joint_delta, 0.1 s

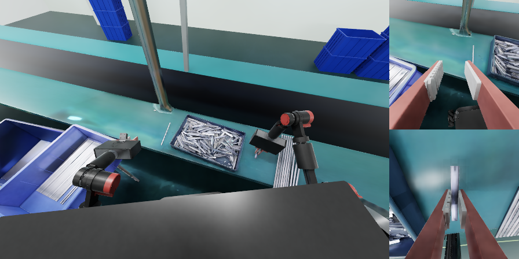R joints 121 -70 -93 -85 21 115 36, 405 -398 49, 0 0 -100, -56 -83 0, 9. L joints -71 -101 134 -137 40 77 -15, 469 263 191, 78 -9 -61, -10 -99 1, 30. Torso joints 567. Base. Head -6 54. Camera 106 -7 743, 58 -5 -81, -9 -100 0

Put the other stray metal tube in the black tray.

R562459476518476539525491 L500500500500500500500499 B500500500 E500500
